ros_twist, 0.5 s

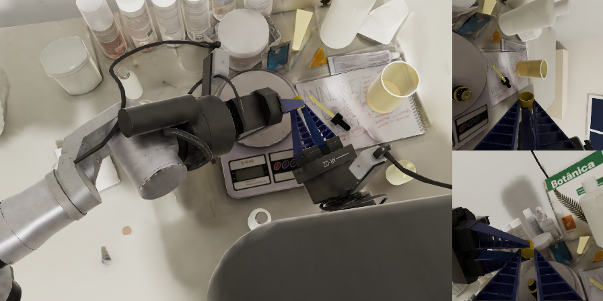R 350 -116 159, 96 24 15, 28 -82 -50, 21. L 357 -108 163, 28 -82 -50, -2 -52 85, 20. Camera 139 37 895, 21 -3 -98, -16 -99 0

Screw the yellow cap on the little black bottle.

right_twist: {linear: {x: 0.000, y: 0.000, z: 0.000}, angular: {x: 0.00, y: 0.00, z: 0.00}}
right_gripper: {position: 0.000}
left_twist: {linear: {x: -0.001, y: 0.000, z: -0.001}, angular: {x: 0.00, y: 0.00, z: 0.00}}
left_gripper: {position: 0.036}
